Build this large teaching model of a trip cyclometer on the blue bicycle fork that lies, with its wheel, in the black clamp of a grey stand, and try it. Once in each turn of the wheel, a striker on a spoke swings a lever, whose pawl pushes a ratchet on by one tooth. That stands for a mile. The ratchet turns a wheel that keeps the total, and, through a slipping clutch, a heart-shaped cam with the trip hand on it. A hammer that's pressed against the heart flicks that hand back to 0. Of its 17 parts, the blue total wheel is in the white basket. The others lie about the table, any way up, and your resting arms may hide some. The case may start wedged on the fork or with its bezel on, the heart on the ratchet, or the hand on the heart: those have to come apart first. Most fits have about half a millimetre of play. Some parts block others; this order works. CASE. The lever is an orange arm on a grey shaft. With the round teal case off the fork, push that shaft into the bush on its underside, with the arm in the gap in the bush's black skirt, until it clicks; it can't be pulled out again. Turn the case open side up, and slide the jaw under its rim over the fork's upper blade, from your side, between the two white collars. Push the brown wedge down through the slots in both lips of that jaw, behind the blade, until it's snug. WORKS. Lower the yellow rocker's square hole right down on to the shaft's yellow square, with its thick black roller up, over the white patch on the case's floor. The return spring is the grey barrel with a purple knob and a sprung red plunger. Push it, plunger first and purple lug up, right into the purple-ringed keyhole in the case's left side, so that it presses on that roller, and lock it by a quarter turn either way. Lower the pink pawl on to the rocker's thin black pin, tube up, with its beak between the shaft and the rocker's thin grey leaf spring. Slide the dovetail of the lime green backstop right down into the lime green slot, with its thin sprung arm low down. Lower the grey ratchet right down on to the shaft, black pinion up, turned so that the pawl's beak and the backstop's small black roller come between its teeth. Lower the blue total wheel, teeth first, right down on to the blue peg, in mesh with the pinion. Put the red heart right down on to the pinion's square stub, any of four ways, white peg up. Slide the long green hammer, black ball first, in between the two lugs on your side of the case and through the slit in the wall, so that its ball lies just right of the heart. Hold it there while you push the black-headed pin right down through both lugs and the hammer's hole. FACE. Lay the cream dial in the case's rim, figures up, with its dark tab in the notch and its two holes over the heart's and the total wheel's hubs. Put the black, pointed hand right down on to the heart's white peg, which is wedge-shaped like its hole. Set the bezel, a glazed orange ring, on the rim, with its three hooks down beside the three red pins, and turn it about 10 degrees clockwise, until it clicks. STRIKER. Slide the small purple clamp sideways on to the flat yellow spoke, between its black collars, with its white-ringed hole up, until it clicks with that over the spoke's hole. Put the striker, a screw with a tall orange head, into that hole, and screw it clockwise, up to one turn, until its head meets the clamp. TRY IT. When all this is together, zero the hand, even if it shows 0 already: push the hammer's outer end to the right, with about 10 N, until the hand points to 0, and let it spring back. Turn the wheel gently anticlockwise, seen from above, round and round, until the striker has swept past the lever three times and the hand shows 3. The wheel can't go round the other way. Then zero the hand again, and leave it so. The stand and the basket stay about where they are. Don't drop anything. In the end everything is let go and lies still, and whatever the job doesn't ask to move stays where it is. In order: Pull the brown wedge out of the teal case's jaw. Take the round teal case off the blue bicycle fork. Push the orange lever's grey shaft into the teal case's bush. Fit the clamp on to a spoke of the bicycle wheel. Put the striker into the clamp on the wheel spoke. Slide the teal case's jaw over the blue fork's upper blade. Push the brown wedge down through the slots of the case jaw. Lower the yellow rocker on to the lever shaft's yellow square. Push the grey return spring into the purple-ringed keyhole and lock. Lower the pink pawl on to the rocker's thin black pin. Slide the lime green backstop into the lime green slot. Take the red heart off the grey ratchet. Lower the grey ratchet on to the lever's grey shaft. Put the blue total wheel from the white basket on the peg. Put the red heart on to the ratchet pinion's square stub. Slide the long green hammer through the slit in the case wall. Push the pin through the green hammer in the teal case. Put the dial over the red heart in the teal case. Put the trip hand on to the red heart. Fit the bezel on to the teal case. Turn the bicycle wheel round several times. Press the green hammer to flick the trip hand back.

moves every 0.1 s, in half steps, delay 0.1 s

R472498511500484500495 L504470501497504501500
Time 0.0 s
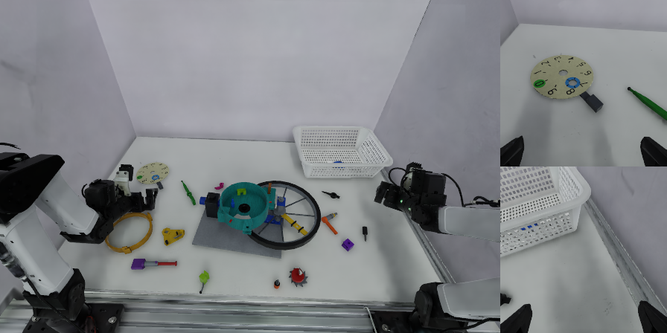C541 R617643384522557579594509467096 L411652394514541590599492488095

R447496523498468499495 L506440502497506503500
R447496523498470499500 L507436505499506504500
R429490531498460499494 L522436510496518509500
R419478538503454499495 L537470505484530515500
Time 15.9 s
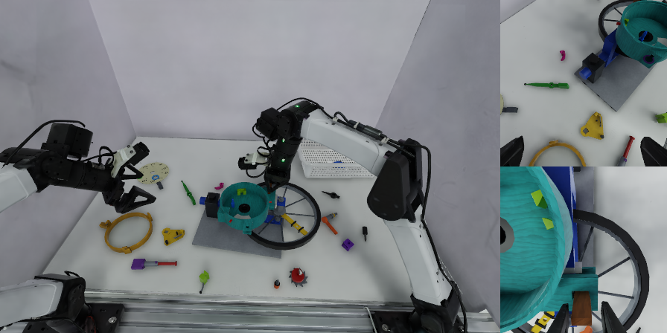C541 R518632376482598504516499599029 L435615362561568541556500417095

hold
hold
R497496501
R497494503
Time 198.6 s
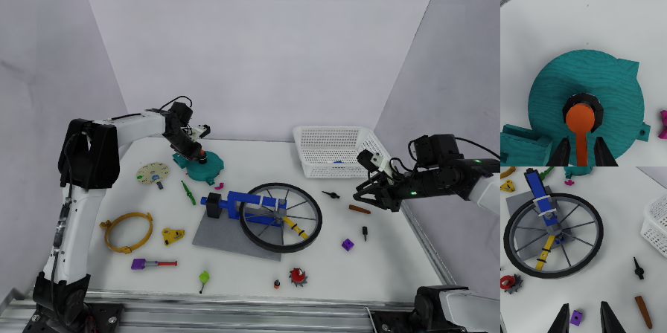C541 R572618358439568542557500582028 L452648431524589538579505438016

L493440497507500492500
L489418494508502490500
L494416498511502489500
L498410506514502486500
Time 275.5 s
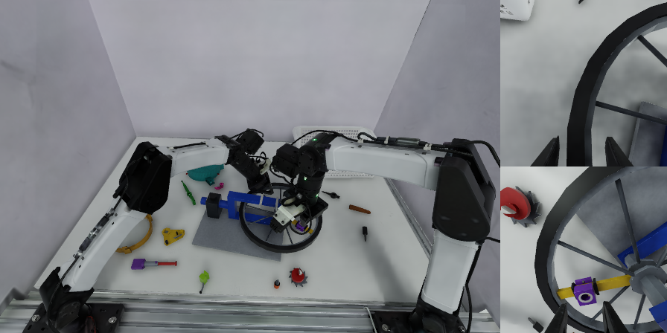C541 R540641354502600501438500578031 L521653398560580506512498401033

L505396474507504492492
L522384459507504492494
L524402464507504492500
L531404447505504493500
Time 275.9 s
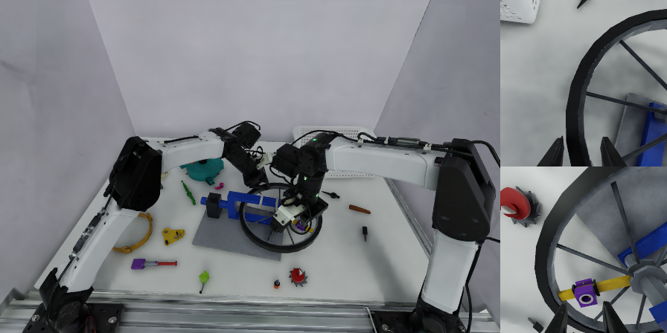C541 R540642354502600501438500578031 L519646396559580506512499401026

L535402441505502493500
L531400441505500493500
L530400432503500497500
L525414452504498495500
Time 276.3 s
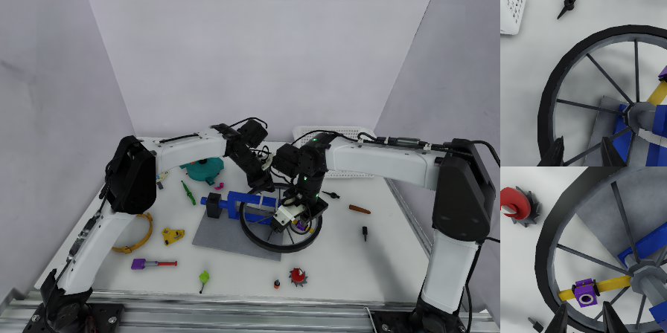C541 R540642354502600501438500578031 L522639387557582504509499400026

L518434470504498495500
L514448492505496493500
L511452504505496491500
L512450507506496489500
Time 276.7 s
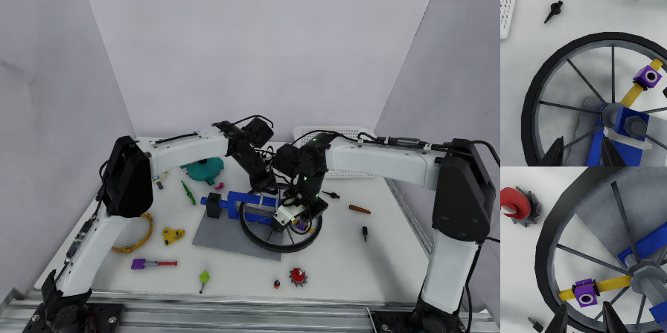C541 R540642354502600501438500578031 L523636381555583503509498400026

L515448506507496488500
L515452506507498488500
L511460504506498489500
L511470504505500491500
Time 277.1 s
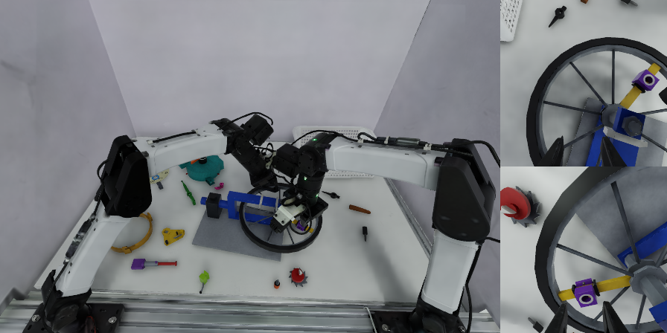C541 R540642354502600501438500578031 L523632381557582505511499401026

L510486502504500495500
L510498502
L506506500
L504506500
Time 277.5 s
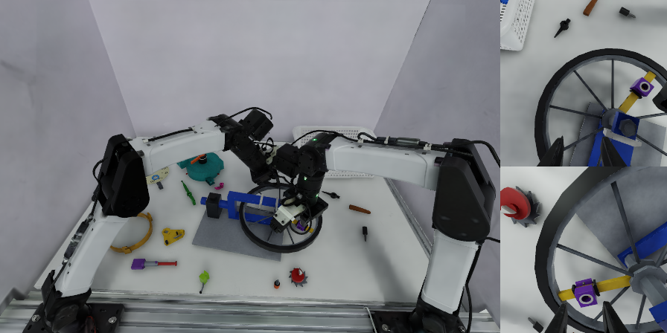C541 R540642354502600501438500578031 L524628382559580507511500401026

L503508499
L500510500
L500510500
L500510500
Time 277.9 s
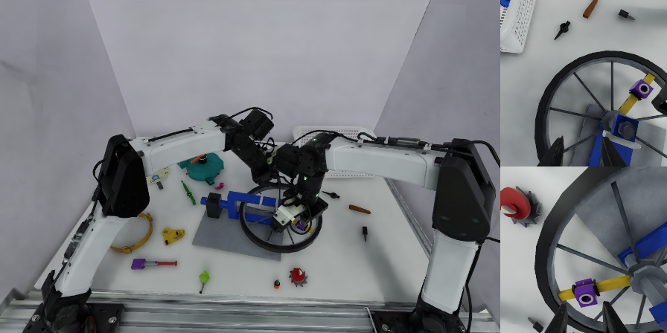C541 R540641354502600501438500578031 L524628382560580507511501401026

L498510499
L498510499
L498510499
R503484486498510506500 L498508499
R504468472498520512500 L498508499
R515460478499532521500 L498508499
R525458490499542525500 L498508499
R531466508496548528500 L500508500
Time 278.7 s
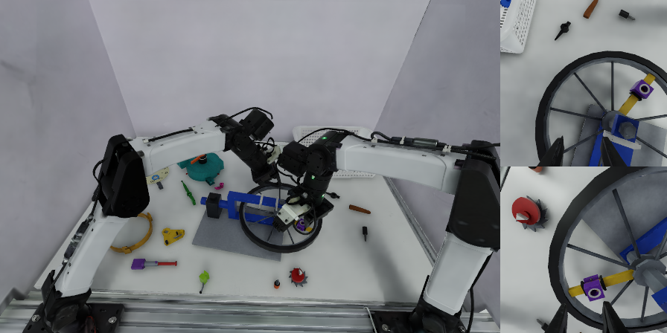C541 R542637350496600501443497582031 L524628382560580507511501401026

R535474522495554530500 L498508499
R531480527494554532500 L498508499
R527480525496552533500 L498508499
R524476528498550533500 L498508499
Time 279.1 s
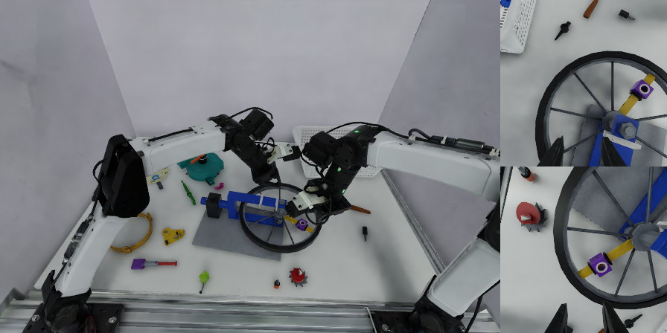C541 R549633351483599502465493593031 L524628382560580507511501401026

R523474530497550535500 L498508499
R522474532497550535500 L498508499
R524474533497550535500 L498508499
R519478529496546533500 L505508470495502507500
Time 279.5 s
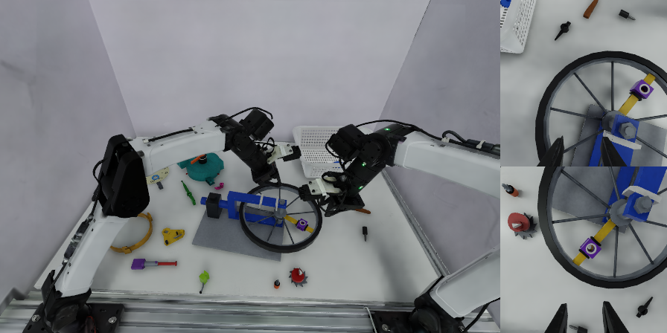C541 R555629353470595507489489599031 L524628382560580507511501401026

R516478525499540532500 L510510440491502512500
R515482523498536529500 L515510414489502517500
R516482521499534530500 L511508397488500521500
R518480522499536530500 L503504396487498523500
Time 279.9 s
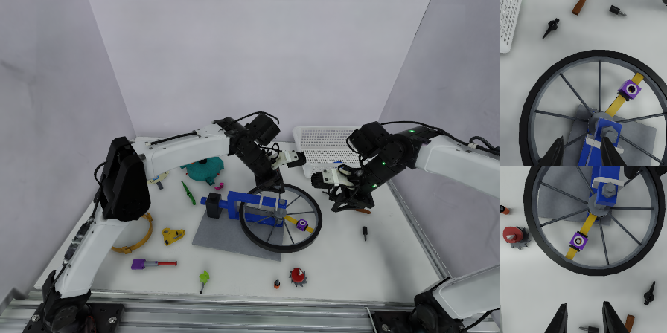C541 R559626355460591513509490599031 L527630374556583504508500400026

R516480521501534530500 L492496409489496524500
R518476522501534530500 L483494415492494522500
R519476522503534533500 L479490415493492523500
R518478522501530530500 L481486425496492518500
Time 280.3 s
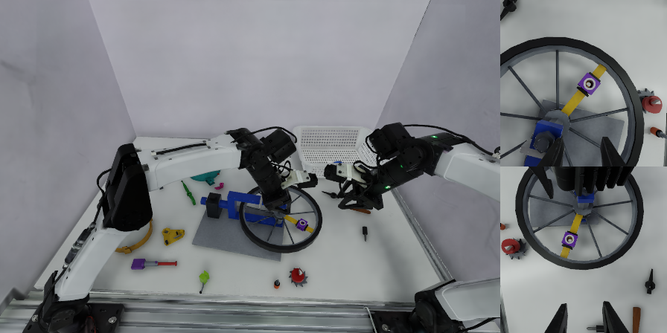C541 R564623356452585521526491596031 L529634359546589499506495400026

R518478520503530531500 L477490419497494520500
R518476520505530532500 L473494417497494520500
R518480520504528529500 L470492427497494518500
R521476519505530532500 L469496424500494517500
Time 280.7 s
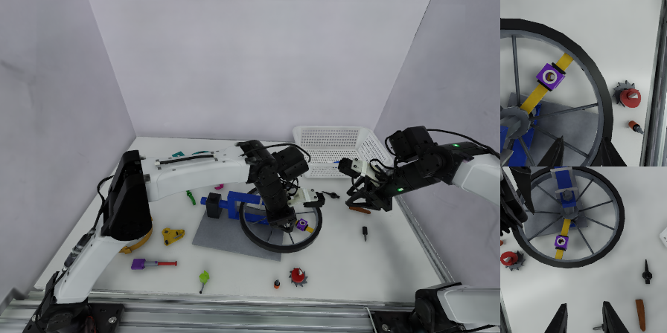C541 R568621356446579530541494591031 L529637346536593497506494400026

R521474519505530532500 L469500424500494517500
R522478517505528532500 L470500433501494515500
R511480517503518525500 L470504433503494516500
R501486520504510518500 L466506438503494514500
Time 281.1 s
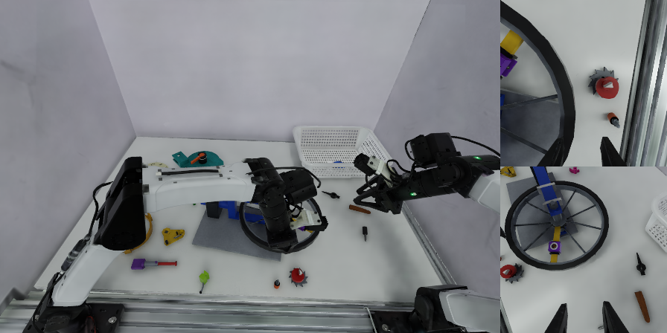C541 R572618356442572539555498584031 L527642334527596496506494400026

R492492521502504511500 L464504444505494515500
R495496519501502509500 L468494456505494508500
R497496520500502506500 L479492471505494504500
R496496518500502506500 L483492483504492501500
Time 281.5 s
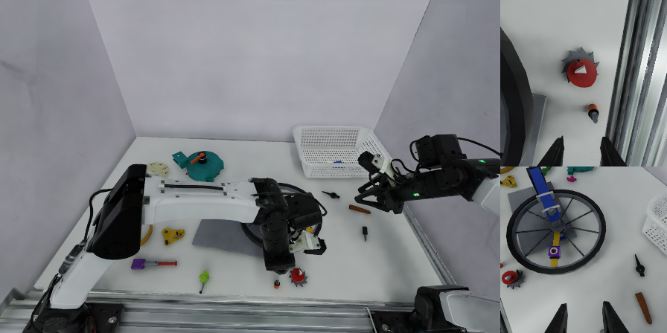C541 R572617356440569541556499583031 L522649324518598496505495400026

R497498518 L492490493505492498500
R499498515 L496490494506494496500
R501496509 L498490493504496495500
R500496504 L498486493504496495500
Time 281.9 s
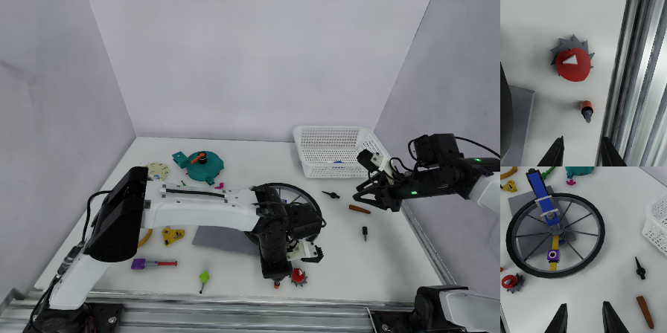C541 R572617358439568541557501582031 L521652322515599497507496400026

R499496502 L498484493504496495500
L498486493503496497500
L498486495
L497482497
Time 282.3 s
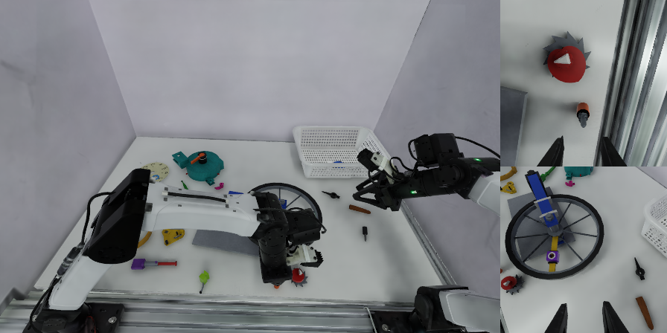C541 R572617358439567542557501582031 L521654321514599498507497400026

L496482499
L496482500
L496480500
L497478501
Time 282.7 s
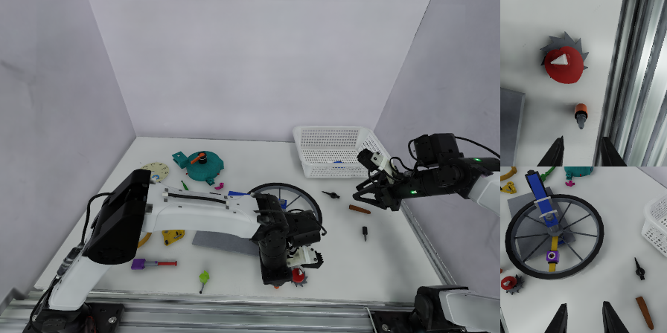C541 R572617358439567542557501582031 L521654321515599498507497400026

L496478500
L496478500
L497480501
L500484500
L500494500
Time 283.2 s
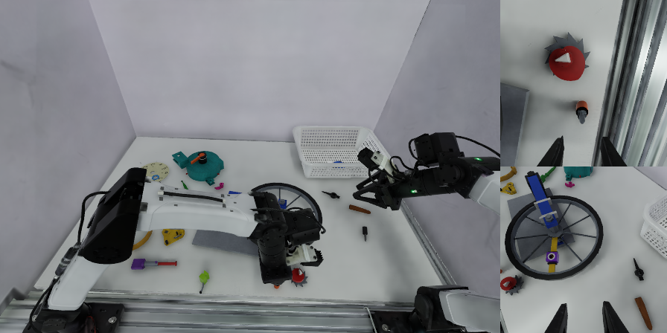C541 R572617359439567542557501582031 L520652321516599499508498400026

hold
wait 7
L500518500502502501500
L502530501
L502540501502504501500
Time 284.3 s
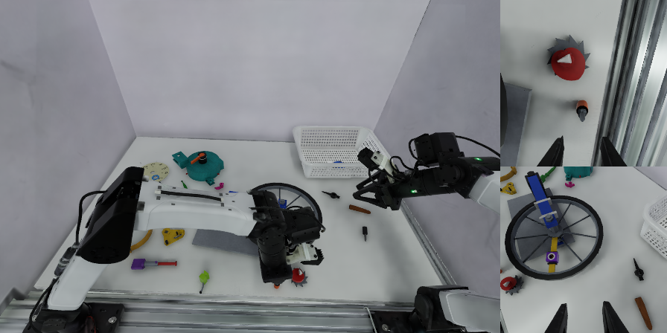C541 R572617359439567542557501582031 L520652321516599499508498400026

L506538502
L509536504
L512536502
L510542502
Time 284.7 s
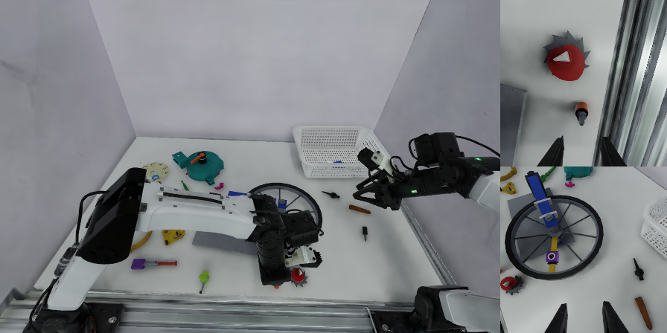C541 R572617359439567542557501582031 L520654321517599500508498400026

L507546503
L507550503
L506552502
L506548502
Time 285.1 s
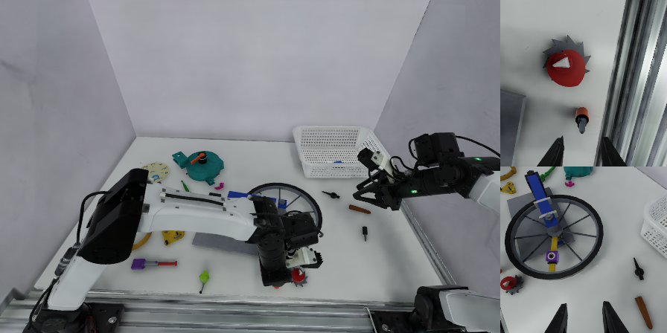C541 R572617359439567542557501582031 L521655321518598500508498400026

L504540501
L504534501
L502532501
L502532501
